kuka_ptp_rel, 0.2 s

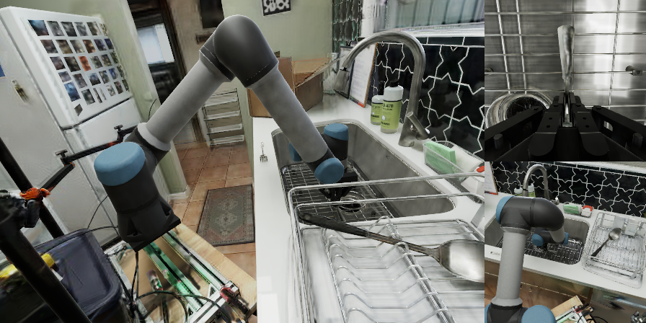R joints -216 -36 98 -152 -90 99, 584 -260 -171, 0 1 -100, -71 71 1, 5. Camera -112 -623 429, 56 70 -45, 72 -68 -17

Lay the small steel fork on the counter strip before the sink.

PTP_REL {A1 -0.85, A2 -5.98, A3 5.50, A4 0.46, A5 0.00, A6 -0.85}
GRIP(0.1)
